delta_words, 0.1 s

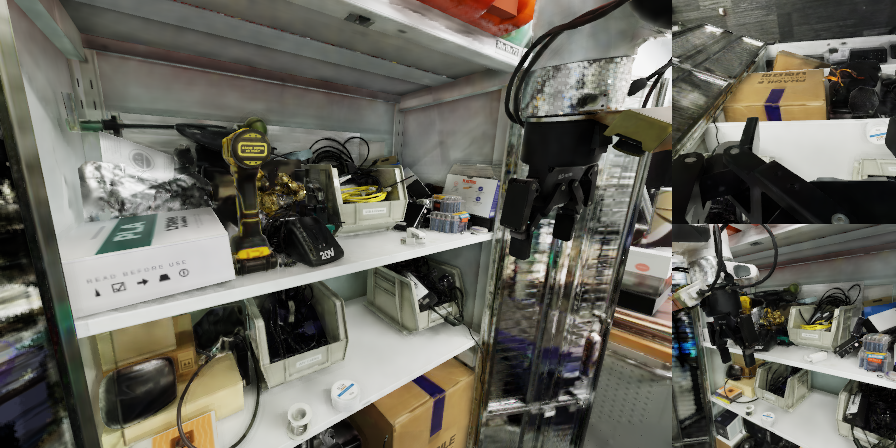R 274 105 349, 10 98 15, -90 15 -42, 88. Camera 490, 0 21 98, 100 -1 0

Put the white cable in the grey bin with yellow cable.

R left 23 up 2 away 104 tipaway 14 cw 8 tipleft 5
